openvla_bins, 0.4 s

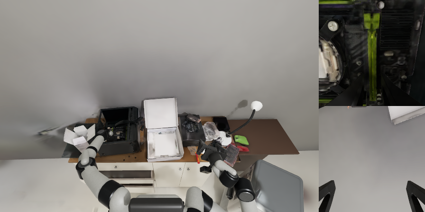R 249 192 744, 1 -45 89, -95 -28 -13, 89. L -361 301 1201, 11 65 75, 10 74 -66, 21. Camera 1127, -3 -66 -75

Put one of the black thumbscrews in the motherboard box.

128 128 128 128 128 128 253 126 118 120 129 128 128 64
